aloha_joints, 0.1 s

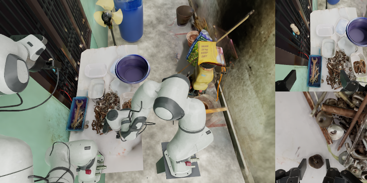R joints 22 21 37 -146 -35 158 8, 177 91 18, 0 -1 -100, 99 -15 0, 42. L joints 4 -50 3 -122 0 98 8, 344 350 616, 45 -1 -89, -4 -100 -1, 88. Camera -141 -42 1197, 49 -2 -87, -7 -100 -2
[0.071, -0.876, 0.051, -2.124, -0.002, 1.706, 0.135, 1.00, 0.384, 0.365, 0.652, -2.551, -0.604, 2.762, 0.143, 0.48]

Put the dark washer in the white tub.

[0.071, -0.876, 0.051, -2.124, -0.002, 1.706, 0.135, 1.00, 0.406, 0.384, 0.626, -2.540, -0.631, 2.771, 0.166, 0.48]
